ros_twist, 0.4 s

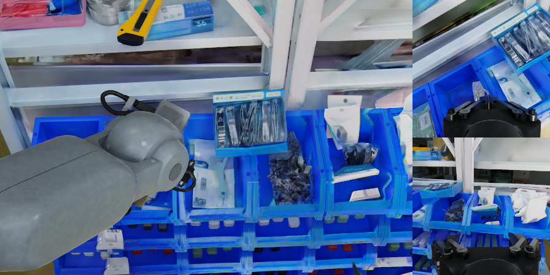R 531 -224 84, 95 12 -27, 13 -99 3, 89. L 706 89 110, 55 -8 -83, -44 -87 -21, 4. Camera 138 56 968, 58 -2 -81, -4 -100 0

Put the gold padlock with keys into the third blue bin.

right_twist: {linear: {x: 0.000, y: 0.000, z: 0.000}, angular: {x: 0.00, y: 0.00, z: 0.00}}
right_gripper: {position: 0.089}
left_twist: {linear: {x: -0.061, y: -0.117, z: -0.007}, angular: {x: 0.00, y: -0.01, z: -0.47}}
left_gripper: {position: 0.000}
